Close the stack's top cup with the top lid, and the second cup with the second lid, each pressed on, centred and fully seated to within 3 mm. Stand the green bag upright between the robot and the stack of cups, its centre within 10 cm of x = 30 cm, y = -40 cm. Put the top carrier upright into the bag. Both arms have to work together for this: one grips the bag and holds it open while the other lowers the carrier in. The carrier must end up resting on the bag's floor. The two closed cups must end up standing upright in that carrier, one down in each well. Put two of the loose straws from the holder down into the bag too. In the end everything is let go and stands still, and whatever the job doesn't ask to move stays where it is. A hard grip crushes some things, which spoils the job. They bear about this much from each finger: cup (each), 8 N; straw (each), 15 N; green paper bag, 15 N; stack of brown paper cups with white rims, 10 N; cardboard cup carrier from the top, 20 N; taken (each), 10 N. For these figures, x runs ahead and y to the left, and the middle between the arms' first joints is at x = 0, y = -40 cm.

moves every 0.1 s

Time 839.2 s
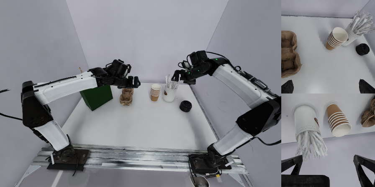C542 R569597390475577559404475490093 L496601382548561563587467465093

L485500498501502501460
L470500496502504503460
L457498494503506504460
L464484496505505501468
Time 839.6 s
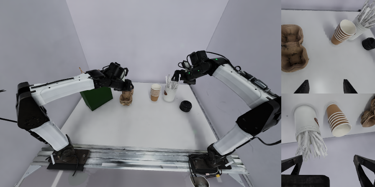C542 R569597390475577559404475490093 L490607381546565560588470464049

L465476495507506499474
L466480492507508500489
L459490491505509503500
L467490495505507502500
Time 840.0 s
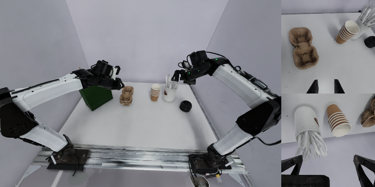C542 R569597390475577559404475490093 L478603380548563561587472460023

L468488493505508502500
L468491490505509503500
L459494489504510504500
L466493492504508503500
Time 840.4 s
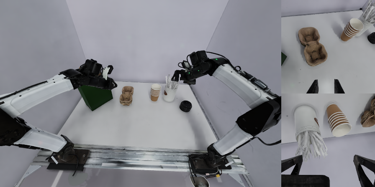C542 R569597390475577559404475490093 L465602379548563561586476456023

L468491490504509503500
L469493488504511503500
L462497487504511504500
L469496489504509503500
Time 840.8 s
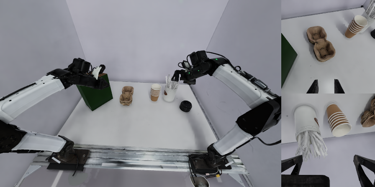C542 R569597390475577559404475490093 L455602378549563560585479452023

L471494488504510503500
L472495487504512503500
L464497487503512504500
L471496488503509503500
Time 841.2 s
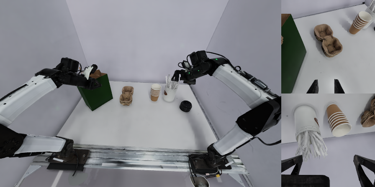C542 R569597390475577559404475490093 L440601377549564559584484448023

L474496488503512503500
L474495490504513503500
L466493493505514503500
L461492503506513504500
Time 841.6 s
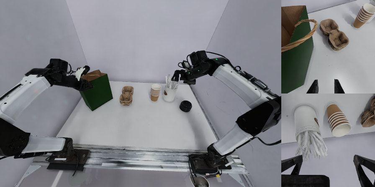C542 R569597390475577559404475490093 L428603376549565557582487444023

L469491509506515504500
L476491511506515503500
L487491507505513502500
L492490506505512501500
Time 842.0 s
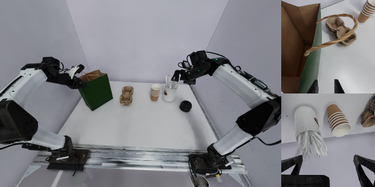C542 R569597390475577559404475490093 L418604380551567554577492437023

L495489507505510500500
L495489509505509500500
L494491509504507499500
L496491507504506499500
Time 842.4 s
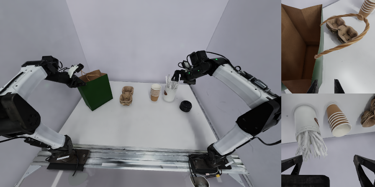C542 R569597390475577559404475490093 L415604383553567553574495433023

L497490506504505499500
L498489506504505499500
L498489506503504498500
L497489506503504498500
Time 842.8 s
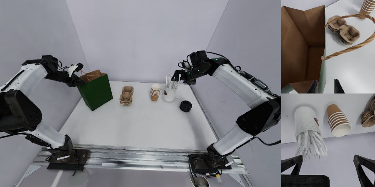C542 R569597390475577559404475490093 L414604385553567552572497431023

L499490504503504498500
L501490501503503498500
L503489500503503497500
L503489499503503497500
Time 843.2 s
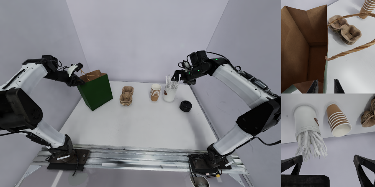C542 R569597390475577559404475490093 L413604386553567552572497430023

L503489499502502497500
L503489499502502497500
L503490500502502497500
L502494500
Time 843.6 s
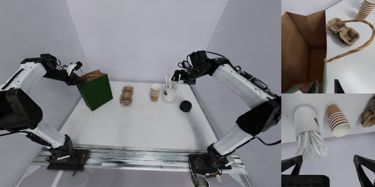C542 R569597390475577559404475490093 L413602386555565553571497429023

L501498500
hold
hold
hold
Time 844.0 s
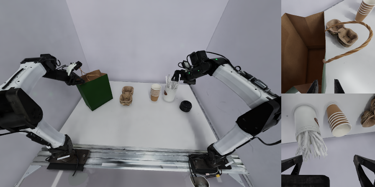C542 R569597390475577559404475490093 L413602386557564552570496429023

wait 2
L505506506
L510512511
L513516515
L510517513
L508518513
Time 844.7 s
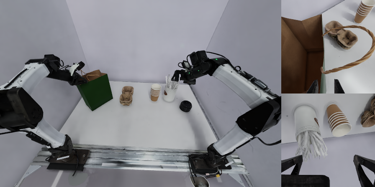C542 R569597390475577559404475490093 L417603388558563552568497427023

L505516512499497502500
L505517512499497502500
L505517511498497502500
L504517510498497502500
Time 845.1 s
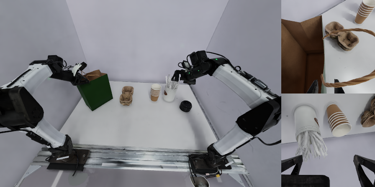C542 R569597390475577559404475490093 L418605390558563552568497427023

L503517510498497502500
L504517509498497502500
L503516508498497502500
L502514507498497502500
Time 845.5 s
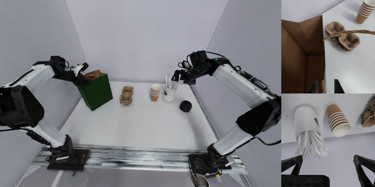C542 R569597390475577559404475490093 L420606392558563552568496427023

L500512505499497502500
L500512504499497502500
L500511503498497502500
L500511502498497502500
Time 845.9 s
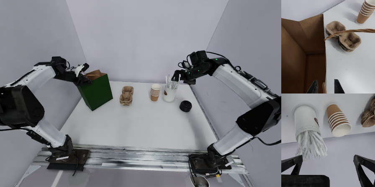C542 R569597390475577559404475490093 L420608393558563552569496428023

L500508502499498502500
L499505502
L498501501
L499499501
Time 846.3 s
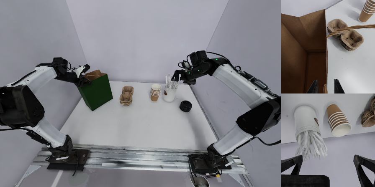C542 R569597390475577559404475490093 L420610393556565552570497429023

hold
hold
hold
hold
L501499499500500500484
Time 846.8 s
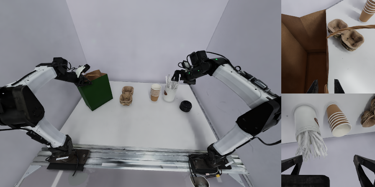C542 R569597390475577559404475490093 L420610393555565552570497429020

L501499499500500500484
L501499499500500500491
hold
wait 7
L500484499
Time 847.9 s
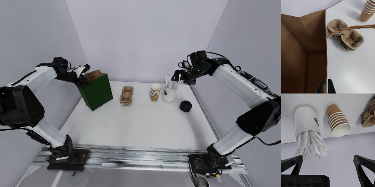C542 R569597390475577559404475490093 L420610393556565552570497429005

L500468499
L500446499
L500430500
L510435492498503499500
